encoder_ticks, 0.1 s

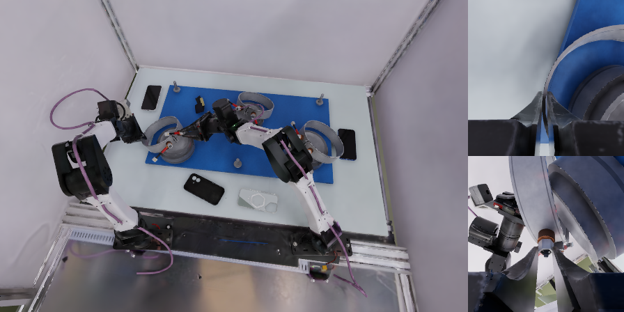R joints 39 137 98 10 -35 98, 387 186 113, 18 90 -40, -49 -27 -83, 17. L joints 16 103 63 -18 16 -6, 396 375 55, 57 -12 -81, 22 -93 30, 5. Camera -149 -25 937, 47 3 -88, 3 -100 -1
2492,3608,3163,2167,1647,3167,17,2234,3225,2763,1842,2227,1984,5

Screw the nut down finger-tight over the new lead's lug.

2495,3607,3166,2165,1655,3174,0,2234,3225,2763,1842,2227,1983,0
